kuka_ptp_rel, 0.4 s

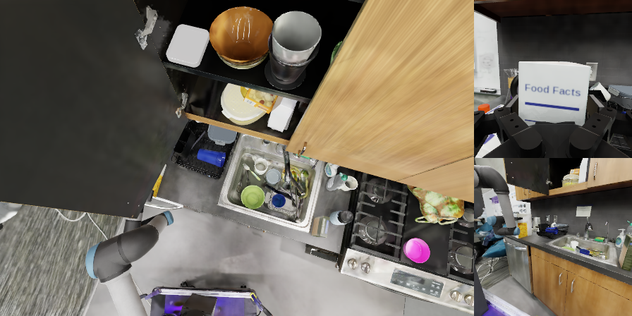R joints -145 -15 90 -258 -119 -4, 586 422 364, 99 10 5, 10 -99 4, 85. Camera 444 -122 1686, 26 6 -96, 20 -98 -1

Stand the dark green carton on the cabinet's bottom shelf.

PTP_REL {A1 2.60, A2 -5.39, A3 8.52, A4 -3.22, A5 -2.60, A6 -0.18}
GRIP(85.0)
